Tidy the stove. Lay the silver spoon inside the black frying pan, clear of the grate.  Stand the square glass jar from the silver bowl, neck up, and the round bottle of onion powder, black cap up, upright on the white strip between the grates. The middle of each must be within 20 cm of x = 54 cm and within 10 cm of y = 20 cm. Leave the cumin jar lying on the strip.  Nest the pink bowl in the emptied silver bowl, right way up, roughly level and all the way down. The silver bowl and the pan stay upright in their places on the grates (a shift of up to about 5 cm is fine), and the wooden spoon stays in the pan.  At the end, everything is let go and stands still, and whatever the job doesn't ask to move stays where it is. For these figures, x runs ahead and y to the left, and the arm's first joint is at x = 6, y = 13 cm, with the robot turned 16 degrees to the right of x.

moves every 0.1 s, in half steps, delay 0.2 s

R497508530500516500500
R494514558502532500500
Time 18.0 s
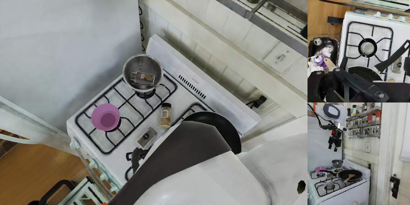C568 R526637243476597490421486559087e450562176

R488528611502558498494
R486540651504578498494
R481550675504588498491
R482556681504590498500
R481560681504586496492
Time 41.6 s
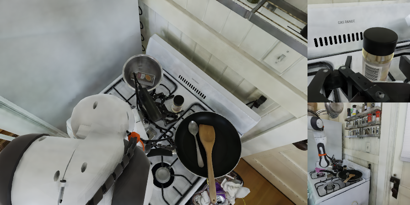C568 R531708331585530544546499411076e475580250

R436368439487554525500
R431380430486566533500
R431394428488574539500
R433400428493586546500
R432402426497594548500
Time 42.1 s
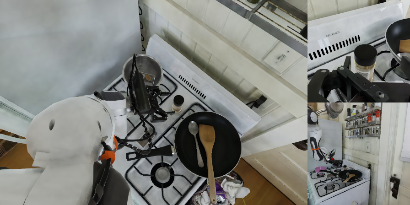C568 R523693325589541520522500402079e470571239

R425406434504608555500
R418408439512618558500
R418416461522628559495
R424426480528636553495
R435442505537642544494
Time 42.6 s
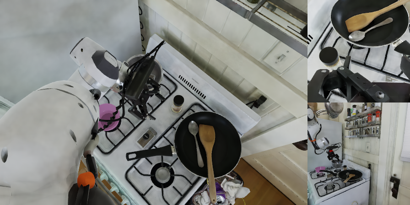C568 R508678311562570465451499413079e469567232

R441456526538644536500
R450474553540646524500
R454486571538648516500
R465502601538648506500
R473512618538648500500
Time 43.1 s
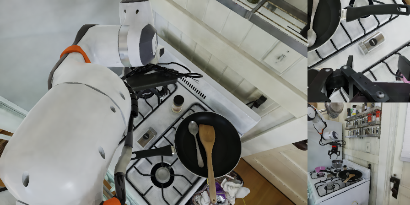C568 R498672313502591458401496486072e474567232

R478518626535646494500
R483522625531644489500
R484520613526636487500
R483518603522628484500
R484512595518618484495
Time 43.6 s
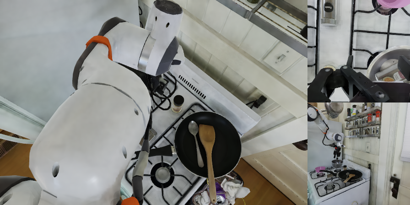C568 R495678335482598491430494571072e477569234

R486510589514612483495
R493510582510604481495
R499510580506600481500
R504500561503568486500
R505490543503538492500
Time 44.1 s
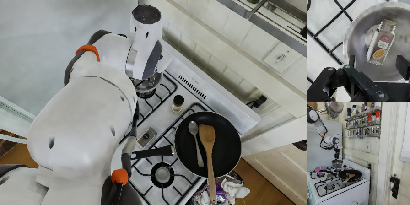C568 R493684352495599509498491600067e474571239

R509482527504516496500
R512476517504506496500
R511474511
R503476506
R498484502
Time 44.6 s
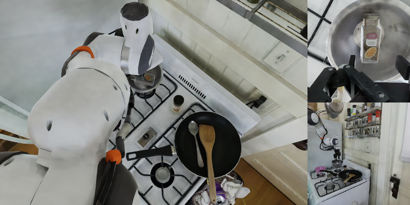C568 R493686358502599510520489597067e472574243

R496490496
R497494492
R497496492
R499496490
R499498490
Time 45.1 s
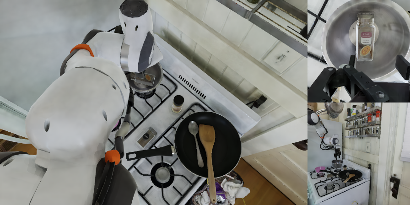C568 R493684360503599512520488597067e472574243

R499500490
R499502490
R499502490
R499500492
R499500494
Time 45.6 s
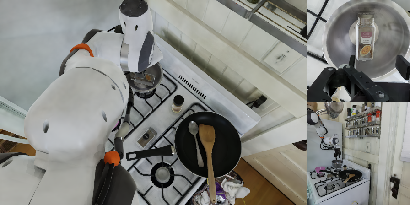C568 R493683360503599512520488597067e472573243

hold
hold
hold
hold
hold
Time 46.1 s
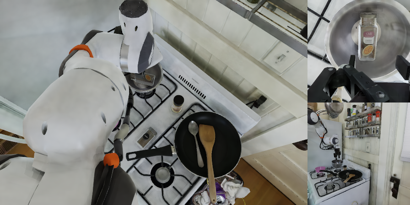C568 R493683358503599511520488597067e472573242

R500520504
R499542506
R499576512500498500492
R498606522500498500492
R495624532502498500494
R490630535
R490612537
R490592537506500501500
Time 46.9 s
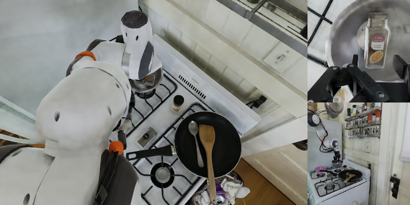C568 R492696357503600508520491598058e472576246

R494556536506500501500
R500500500500500500500
R500500500
R500494500
R500496500
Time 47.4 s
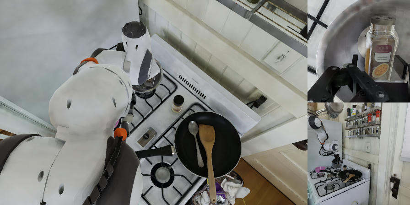C568 R491704357503600508519492598059e472580251

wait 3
R499498510
R498498520498500502500
R498500522
R497502524
R497512524
R498522522
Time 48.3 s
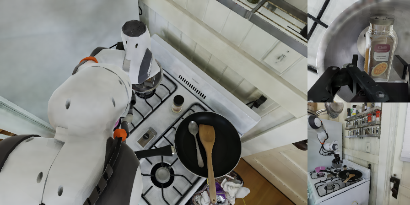C568 R491703358503600508519492598059e472580251

R498530522
R499536524
R499536526
R499534528
R499528528
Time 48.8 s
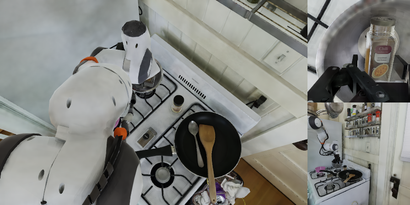C568 R491705357503600506519493598059e472580251

R499522530
R499518530
R499516530
R501514530
R501514530
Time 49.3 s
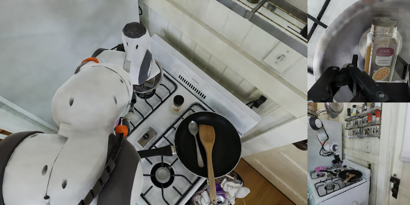C568 R491707357503600505519494598059e472581252

R499514528
R500512522
R499508514
R497502506
R496498502
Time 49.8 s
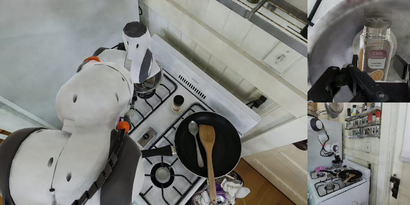C568 R492709360503600507519493598059e473584254

R496494498
R496494496
R498494496
R498496496
R498496496
R501496494
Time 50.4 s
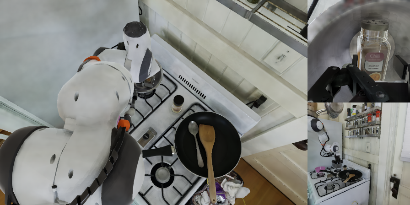C568 R491709361503600507519493598059e473585255

R501496494
R501496494
R501496494
R499496494
R499498494
R499498494
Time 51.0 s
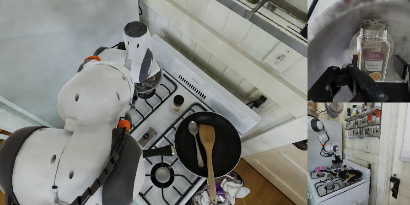C568 R491709361502600507519492598059e473584255

R499500494
R499500494
R501502494
R500502496
hold
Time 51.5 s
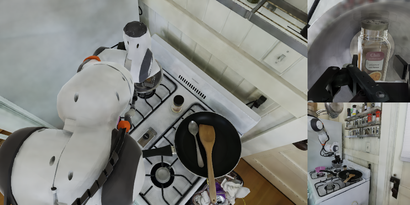C568 R491709361502600507519492598059e473584255

hold
hold
hold
R500498500500500500460
R500498496500500500460
R500500496500500500460
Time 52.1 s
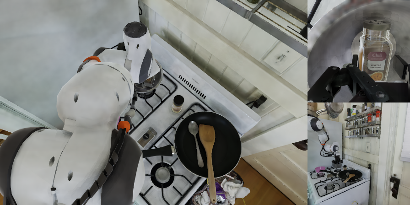C568 R491709360502600507519493598059e473584255

R499500494500500500460
R498500496500500500460
R500500496500500500460
R504480496500500500460
R506462497
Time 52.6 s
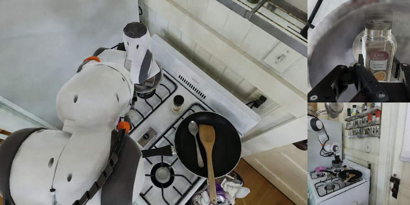C568 R491709360502600507519493598043e473583254

R513424493502500502490
R515392490501498506490
R515366475500492520490
R510352467502486534490
R489374436497448530490
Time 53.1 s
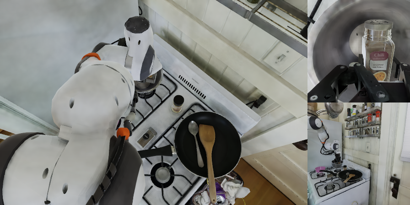C568 R493700360501600509519491598042e473580250

R468400408496410520490
R444430387493380507490
R427448375494366501490
R428456369494358501490
R438458365492354499490
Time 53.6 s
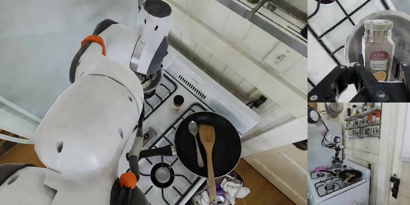C568 R490679348484599504475492597042e476570237

R452464364488352501490
R462470365484352500490
R470484370474354499490
R477494377466354498490
R484508386453358491490
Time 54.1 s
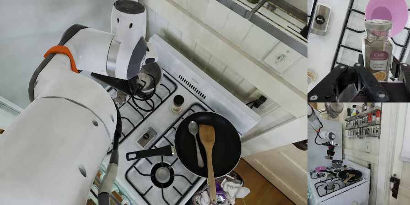C568 R477673327485598486411493545042e471564226

R487518396446360482490
R494532409441366468490
R499546419438368457490
R504556430440372443490
R507560436445376432490
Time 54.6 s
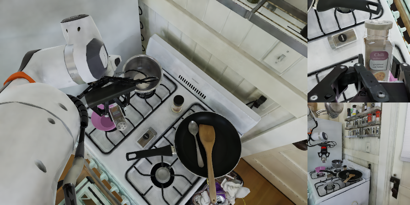C568 R471675304517589458410497457042e466563224

R506560440458378421490
R504558444471376416490
R501556450487382416490
R497556455499388419490
R495562471509410437490
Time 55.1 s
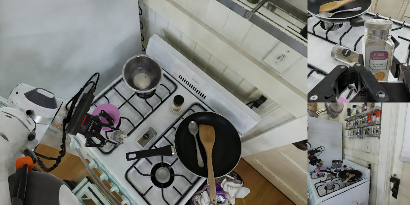C568 R471689286584550479477498403042e456567232

R491572487513428451490
R489576507513456471490
R490578519512476483490
R491566527511490491490
R490554533511496493490
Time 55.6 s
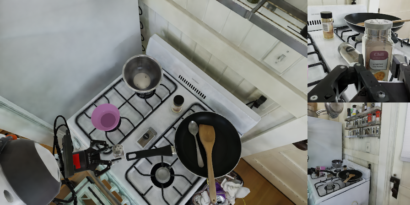C568 R471701276595519525527496404042e445575242

R488534535511496495490
R486520533511496495490
R487510531513496495490
R487504531513496495490
R489502531513496495490
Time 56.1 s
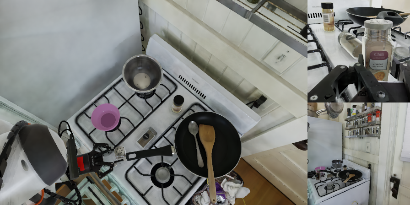C568 R472708276595518527528495404042e443582250

R489502529511496495490
R489504523509496495490
R492506515504498496490
R497506508
hold
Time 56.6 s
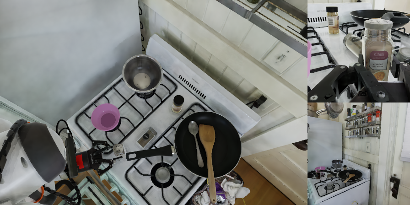C568 R470708279594516529529499404042e441584251

hold
R502496498
R500496498
R500496498
R500496498
R500496498
R500496498
R500496498
R500496498
R500496498500500502529
R500494498500500502529
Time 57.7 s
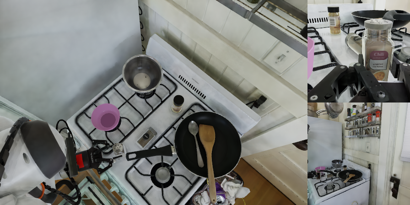C568 R470709280595514529530499404042e441586252

R500494498500500502529
R500494496500500502521
R495482493498500502515
R489468491498500502506
R477440489495506506507
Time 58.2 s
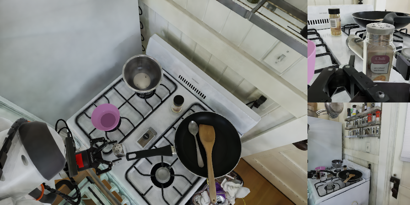C568 R470708280594514530530500405069e441584251

R469412487495512510500
R460394496489534531496
R453384503486554551495
R451392527486570577489
R448402551488576593494
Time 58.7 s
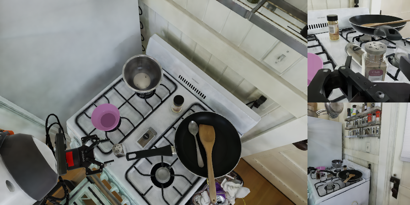C568 R464696279596520521522499402073e444575240

R451426579491566602486
R457450600495554602493
R466486625497536600488
R475514642498520596494
R481536661498506594489
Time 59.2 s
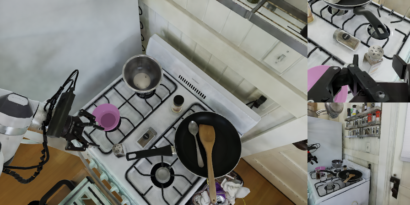C568 R457680286575564484484494402057e454562217

R485550673496498592495
R486556682494492592491
R486562688492488590495
R486554645493492566495
R487546601496496540500
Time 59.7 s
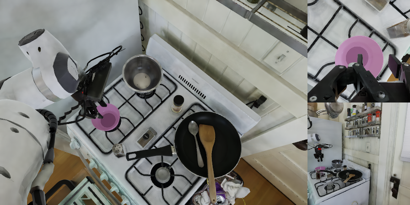C568 R455682314522595479487482402043e462563222

R483534561498498522500
R480522538499498512500
R483512528499500508500
R485510525501500508500
R490510521499500506500
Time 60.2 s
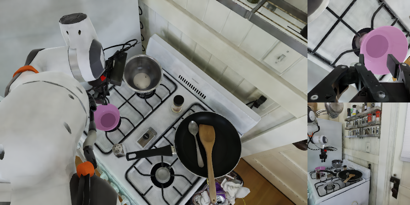C568 R456687326503597477494477403041e468568235

R495512513
R499510510
R502506504
hold
R502496498
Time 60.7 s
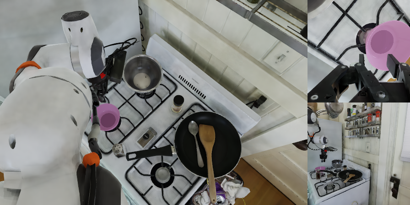C568 R454688329500597477495477403041e469570237

R502496496
R502496496
R503496494
R503496494
R503496494
R503496494
R503496494
R502520496500500500494
R504544496500500500494
R503574490500500500494
R503600490
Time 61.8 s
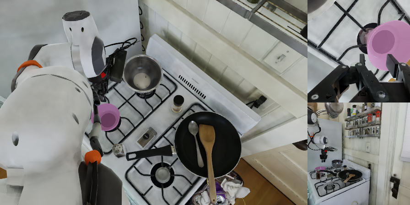C568 R454689329500597477495477403037e469570238

R501600490
R503590490
R504562496
R504536502
R503520506
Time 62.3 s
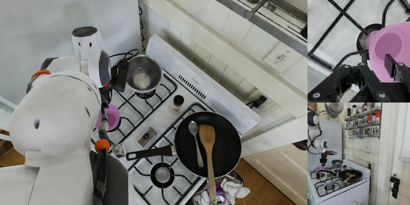C568 R454702326498597476495476403033e470573242

R503514506
R503512506
R505512507
R504512504
R500512502
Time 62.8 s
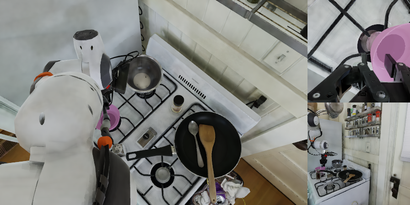C568 R454704327499597476496476403033e471574243

R498508500
R498504500
hold
hold
hold
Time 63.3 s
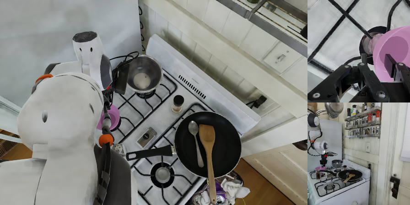C568 R454706327500597477495477403033e471574244

R498496500502500502467
R498496500502500502467
R500496498500500502470
R500498496500500502480
R500498496500500502490
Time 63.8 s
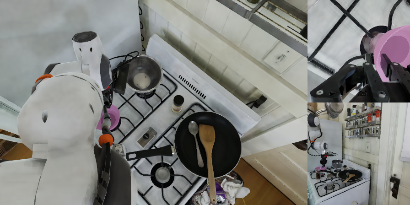C568 R454706327500597478495478403016e471574244

R502496496
R502478496
R502458496
R512424505502502500497
R521394514502504500497
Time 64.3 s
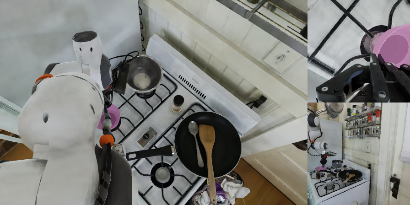C568 R454705328500598478495478403004e471574243

R548374537504510502497
R570368562508516503497
R588372582510518505498
R599382593512520505498
R600400601513516507498
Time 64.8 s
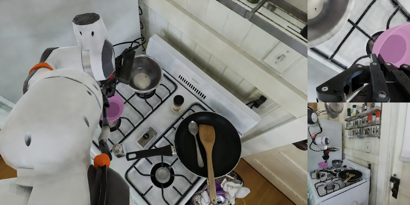C568 R462688335500599485488485402003e472570237

R599412607515510508498
R594444621519496510498
R590474632523484513498
R574518631523474515498
R563552627522470516498
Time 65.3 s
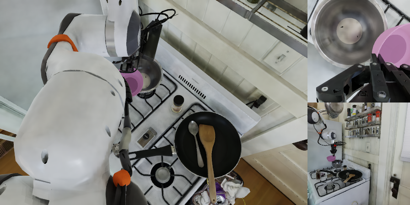C568 R483670352499600499481498402003e477571238

R532586596515478514498
R509604569509486511498
R489608549505490509498
R482604538504494504498
R483584530502494502498
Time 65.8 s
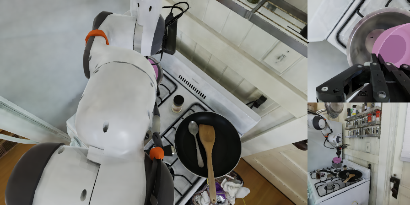C568 R494681367493599509492508401003e484580247

R485570525
R492554521
R496546520
R498530518
R500518516
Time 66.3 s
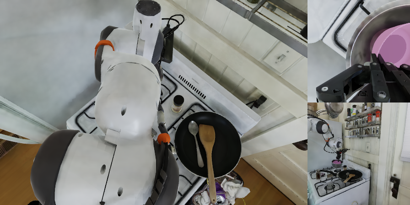C568 R491695370490599509492508401003e486586253

R500510514
R500506514
R502506514500498496516
R503504512500498498516
R503502508500500500514
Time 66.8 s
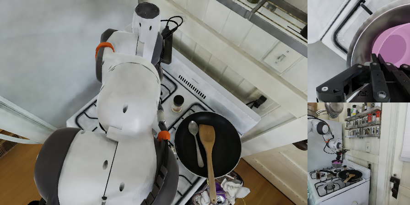C568 R491698370490599509493509401003e487587254

R504500502500500500505
R506478499
R505456494
R505420488
R506388479
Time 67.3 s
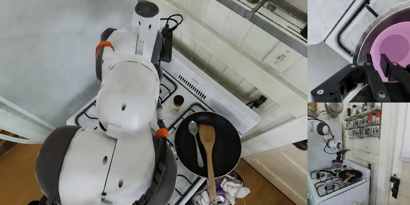C568 R491698373491599510494510401019e486588255

R498368466492498499510
R487358452490498499510
R470370438484498496525
R455382431481498494516
R460422439483500494515
